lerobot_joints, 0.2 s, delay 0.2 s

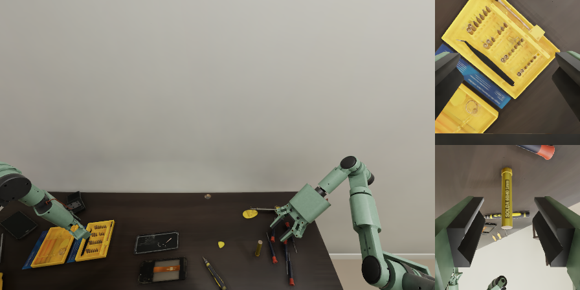R joints 128 -91 -53 -65 28 126 64, 498 -220 105, -31 64 -70, -90 -43 0, 38. L joints 71 75 -89 -112 -33 113 9, 498 470 120, 16 -13 -98, -64 -77 -1, 67. Torso joints 653. Base. Camera 100 2 793, 80 0 -61, 0 -100 1
{"right_j1.pos": 127.8, "right_j2.pos": -90.9, "right_j3.pos": -53.0, "right_j4.pos": -64.8, "right_j5.pos": 28.3, "right_j6.pos": 126.1, "right_j7.pos": 63.9, "right_grip.pos": 51, "left_j1.pos": 71.2, "left_j2.pos": 75.2, "left_j3.pos": -88.6, "left_j4.pos": -111.8, "left_j5.pos": -32.7, "left_j6.pos": 112.6, "left_j7.pos": 8.7, "left_grip.pos": 89, "t1.pos": 652.8, "forward.pos": 0.0, "left.pos": 0.0, "turn_left.pos": 0.0}

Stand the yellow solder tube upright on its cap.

{"right_j1.pos": 128.3, "right_j2.pos": -90.3, "right_j3.pos": -52.7, "right_j4.pos": -65.0, "right_j5.pos": 28.6, "right_j6.pos": 127.2, "right_j7.pos": 64.1, "right_grip.pos": 53, "left_j1.pos": 71.2, "left_j2.pos": 75.2, "left_j3.pos": -88.6, "left_j4.pos": -111.8, "left_j5.pos": -32.7, "left_j6.pos": 112.6, "left_j7.pos": 8.7, "left_grip.pos": 93, "t1.pos": 652.8, "forward.pos": 0.0, "left.pos": 0.0, "turn_left.pos": 0.0}
